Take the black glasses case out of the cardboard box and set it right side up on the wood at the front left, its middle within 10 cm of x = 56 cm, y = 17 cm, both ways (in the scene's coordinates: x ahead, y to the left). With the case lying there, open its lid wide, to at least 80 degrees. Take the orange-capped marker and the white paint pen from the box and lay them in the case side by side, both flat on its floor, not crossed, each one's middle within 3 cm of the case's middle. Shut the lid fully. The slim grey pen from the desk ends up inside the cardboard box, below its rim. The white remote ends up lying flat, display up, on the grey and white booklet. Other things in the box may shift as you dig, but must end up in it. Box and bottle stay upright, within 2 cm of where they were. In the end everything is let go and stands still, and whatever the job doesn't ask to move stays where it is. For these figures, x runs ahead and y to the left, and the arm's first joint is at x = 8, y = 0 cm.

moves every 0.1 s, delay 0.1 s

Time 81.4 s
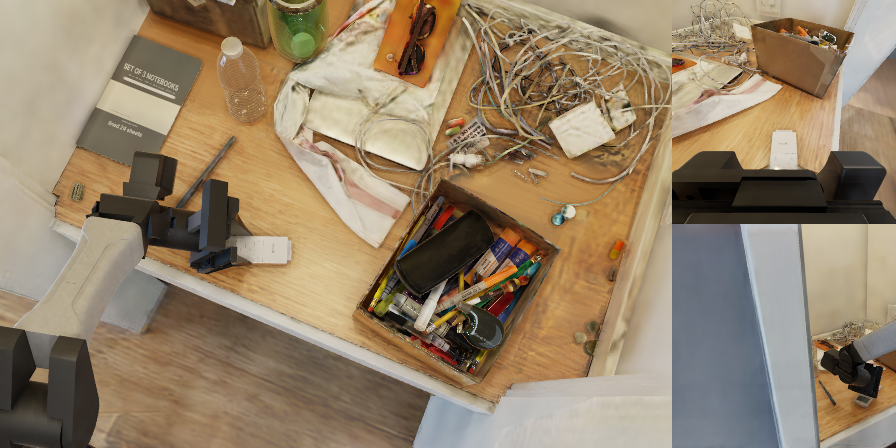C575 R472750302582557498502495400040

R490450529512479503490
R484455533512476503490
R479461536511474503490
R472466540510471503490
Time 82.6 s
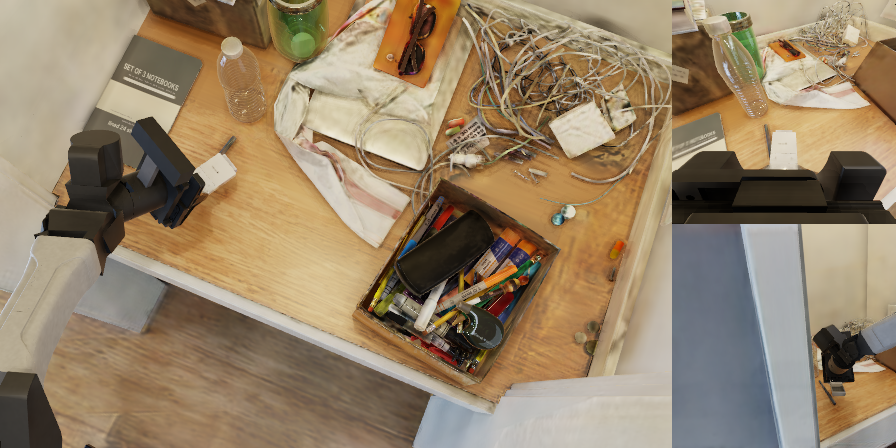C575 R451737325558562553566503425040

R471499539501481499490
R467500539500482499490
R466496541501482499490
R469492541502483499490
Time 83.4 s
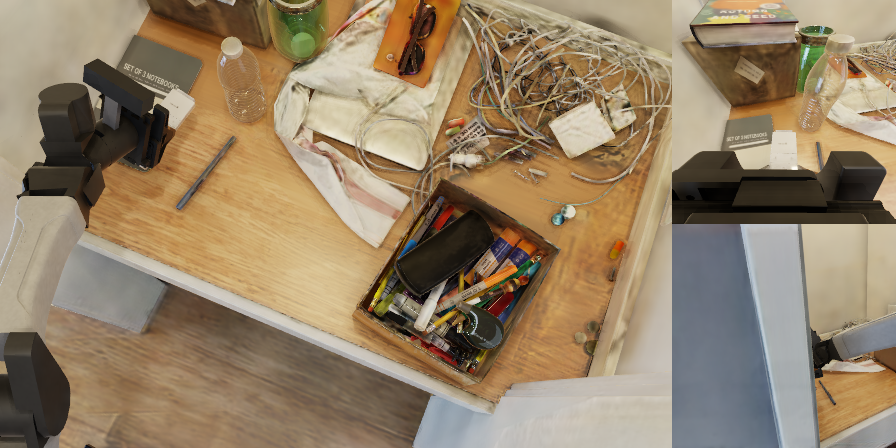C575 R435736351541556572587502450039

R475512525500488498490
R480514518500490498490
R486516510499493499490
R490513506499495500490
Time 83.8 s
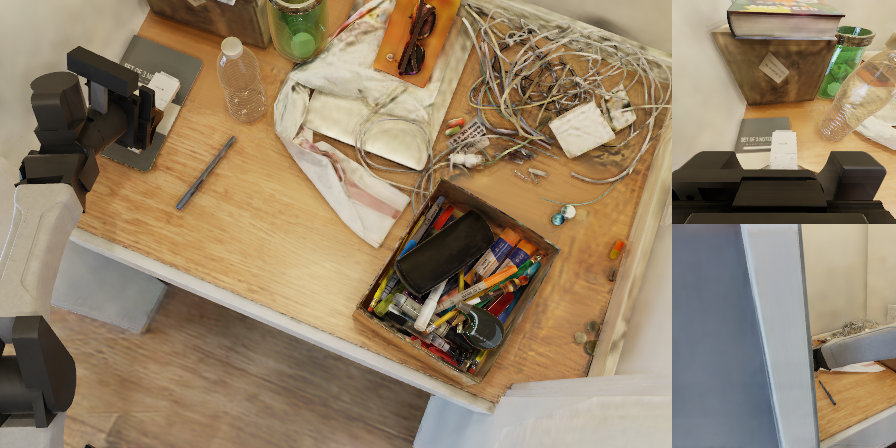C575 R430742356536556575591498458039

R491508506501496500490
R492505507502497501490
R491504508502497501490
R491503508503497501490
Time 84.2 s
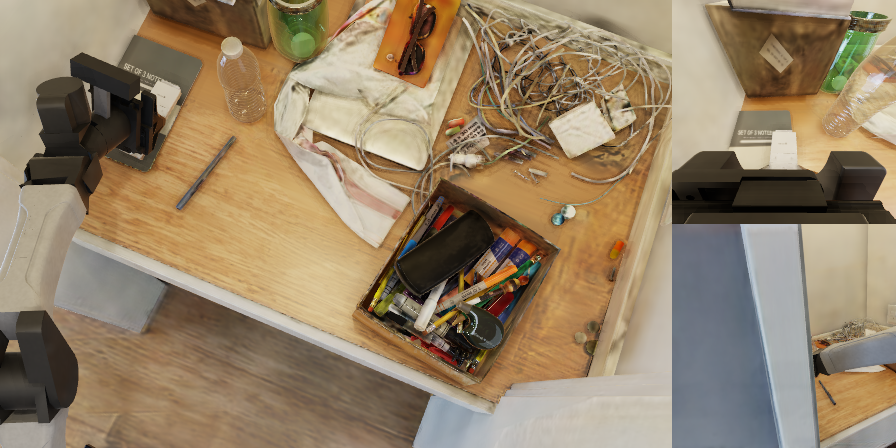C575 R430745355536557574591497458039

R491505508503497501490
R491504508503497501490
R491505508504497501490
R491506508503497501490
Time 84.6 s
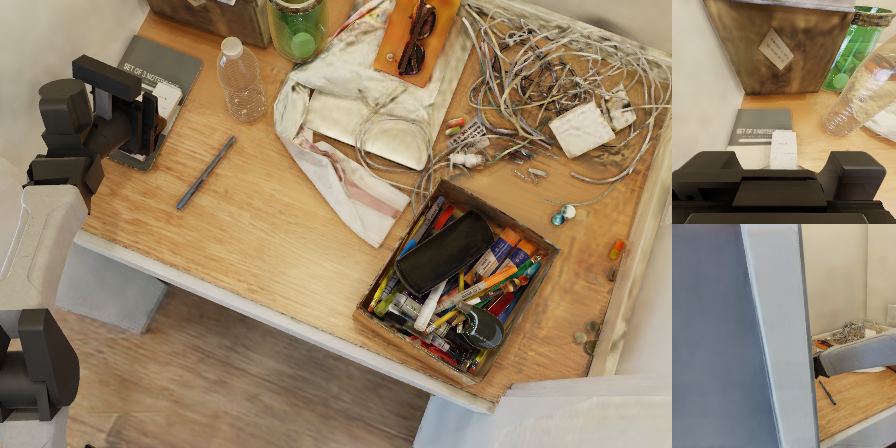C575 R430747356536557574591497459039

R491507506502497501490
R491506505502497501490
R491504505502497501490
R491501506502497502490
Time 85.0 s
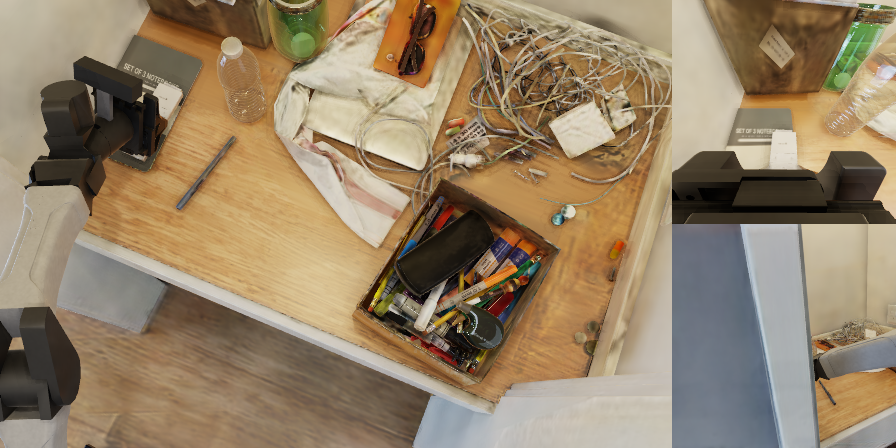C575 R430748356536557574591497459039

R491501506502497502490
R492501505502498501490
R494500504
R497497504
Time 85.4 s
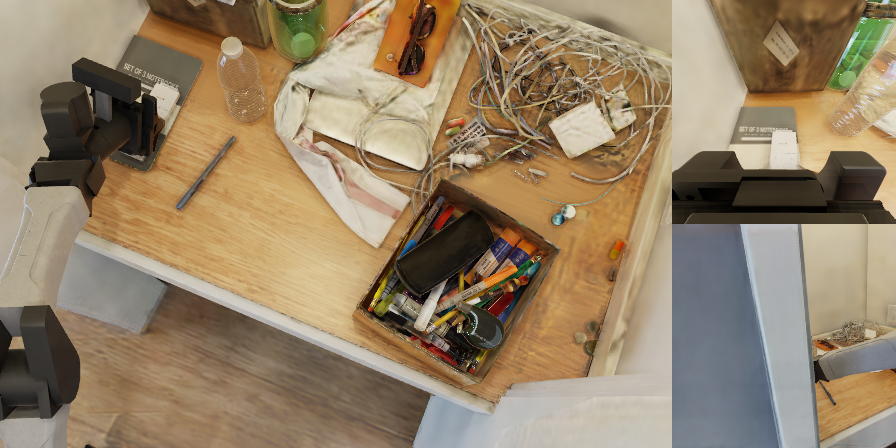C575 R429749356534557575592498461039

R500495503
R502496502
R503497501
R503497501
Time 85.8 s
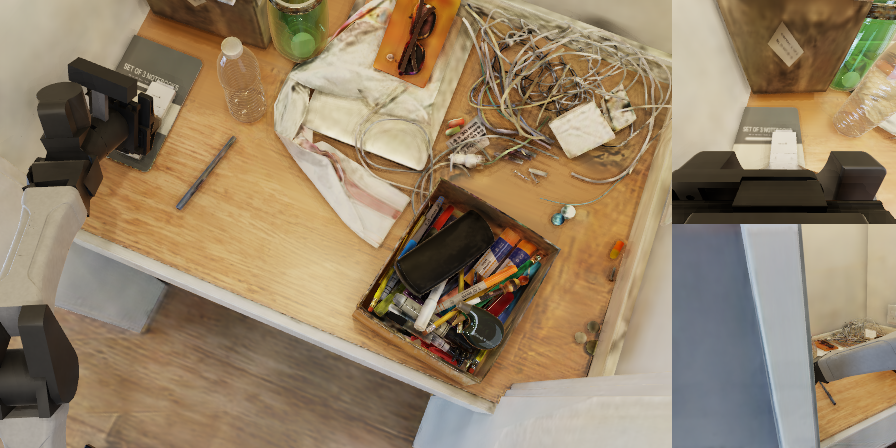C575 R427749357533556576592499461039

R503497501
R503497501
R502497501
R501497501
R501498500
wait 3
R500500499500500500517
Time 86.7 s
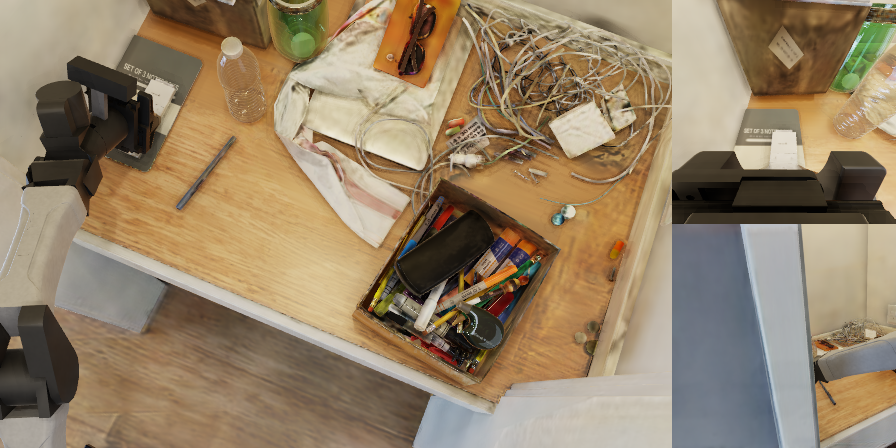C575 R427748357533556576592499461039

R500500499500500500517
R500500499500500500514
hold
R501501498
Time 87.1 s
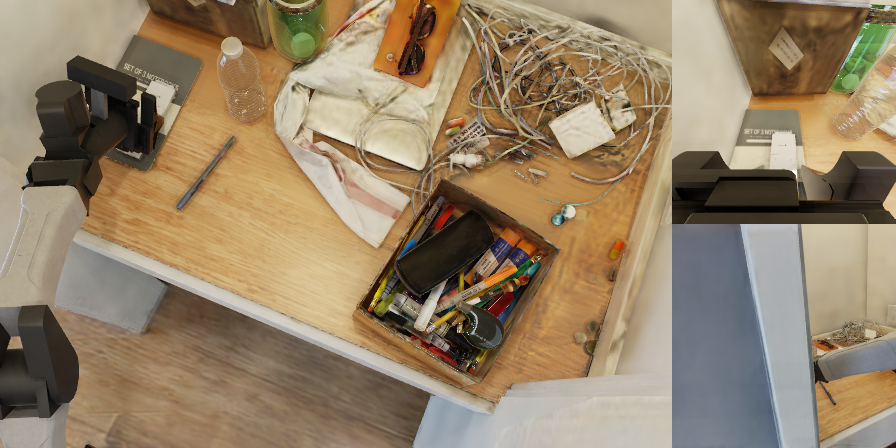C575 R427748358533555577592499461056

R500501498
R500501498
R498489487497502501500
R496477476495503502500
R501462472497505502500
R506441475502506503500
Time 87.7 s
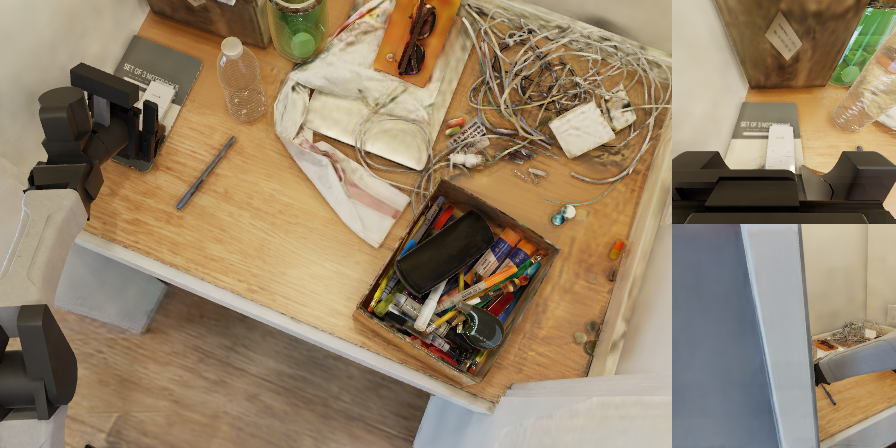C575 R428750353533559573592498461056

R514449472501508503482
R522466467499509503482
R525485465495509502493
R533498462493510502496
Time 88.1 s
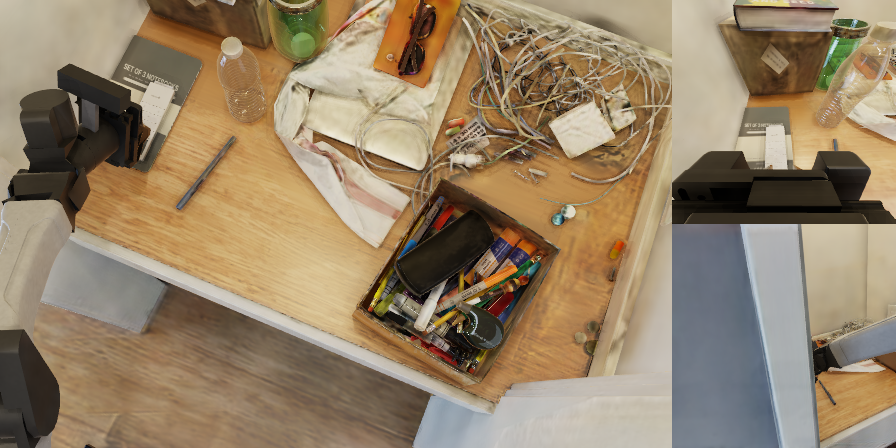C575 R429739346534559573591500458035

R536499462493510502488
R533494463494510502500
R523484474497508502500
R517481480499507502500
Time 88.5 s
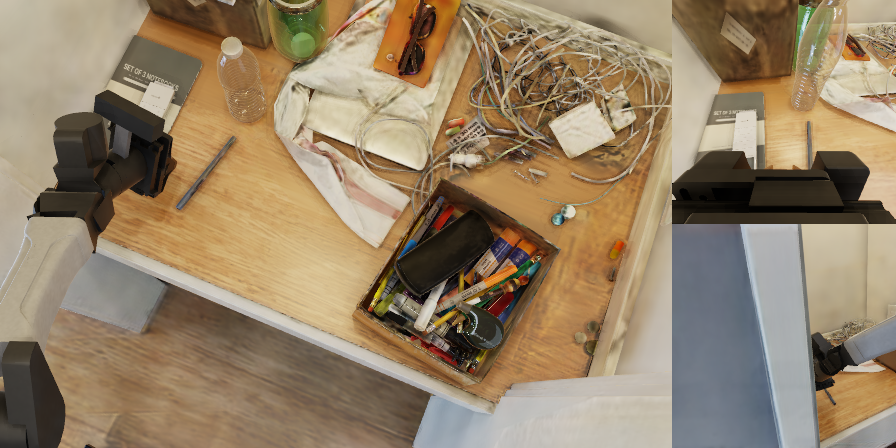C575 R440744335539566564587497450028

R513484482500506502500
R512490480498506502500
R513493482498506502500
R513492485499506502500
